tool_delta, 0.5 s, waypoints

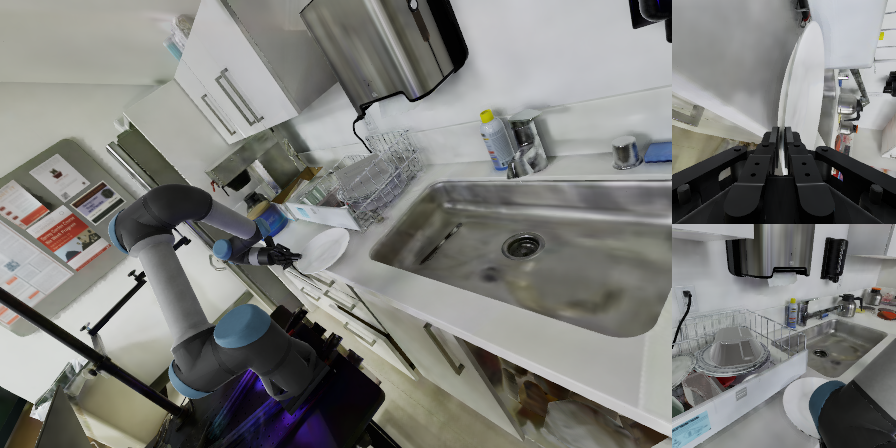R -538 555 1032, 88 39 -25, 37 -92 -12, 5. Camera 751, -27 43 86, 84 54 0

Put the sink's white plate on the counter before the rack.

R503481503500500500495
